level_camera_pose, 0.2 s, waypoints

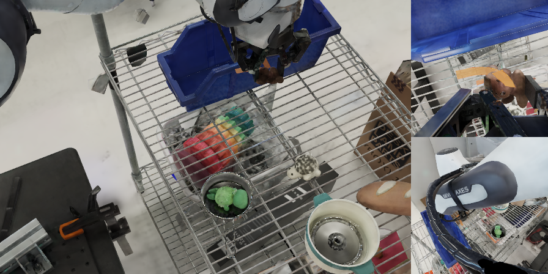R 118 758 615, 4 100 4, 98 -5 18, 44. Camera 904, 0 85 53, 100 0 0
R530689404504600504598495518044

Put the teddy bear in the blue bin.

R526680415512599504598488515004
